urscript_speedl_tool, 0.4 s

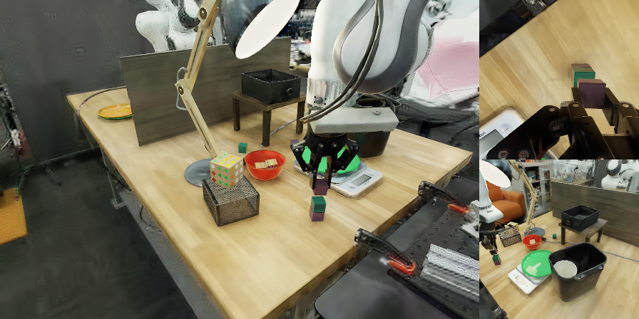R 164 340 499, 0 100 -6, -100 0 -4, 26. Camera 434, -1 49 87, 100 2 0

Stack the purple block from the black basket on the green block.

speedl(in_tool([-0.002, 0.000, 0.023, 0.00, 0.00, 0.01]), a=5)
rq_move(255)
